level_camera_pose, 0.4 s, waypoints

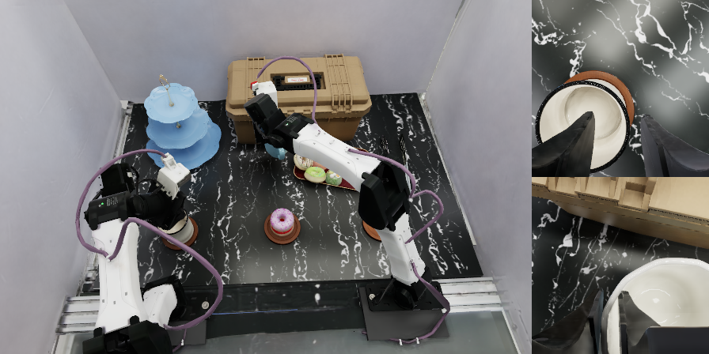R -24 759 618, -19 61 77, 97 -1 25, 11. L -241 749 359, 47 71 52, 74 0 -67, 32. Camera 934, -2 86 52, 100 2 0
R494690404481561577597499525011 L440687340547571552574500433032

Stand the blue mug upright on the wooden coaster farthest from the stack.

R493688406481558579597500524000
